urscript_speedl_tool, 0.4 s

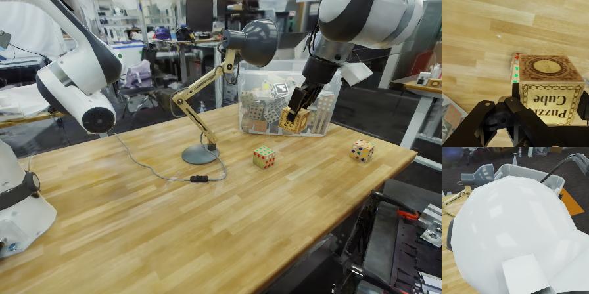R 214 237 589, -25 96 15, -68 -6 -73, 58. Camera 452, -1 50 87, 100 2 0

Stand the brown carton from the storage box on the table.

speedl(in_tool([0.072, 0.108, 0.068, 0.00, 0.09, -0.14]), a=5)
rq_move(88)
